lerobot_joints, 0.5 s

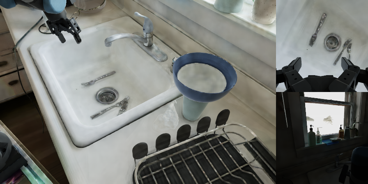R joints -167 -76 120 -138 -104 -1, 469 183 82, 11 -22 -97, 22 -94 24, 85. Camera 78 -499 557, 53 43 -73, 63 -77 0
{"j1.pos": -167.1, "j2.pos": -75.8, "j3.pos": 120.4, "j4.pos": -138.0, "j5.pos": -104.0, "j6.pos": -1.2, "grip.pos": 99}

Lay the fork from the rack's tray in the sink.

{"j1.pos": -167.2, "j2.pos": -76.1, "j3.pos": 120.4, "j4.pos": -137.8, "j5.pos": -104.0, "j6.pos": -1.3, "grip.pos": 100}
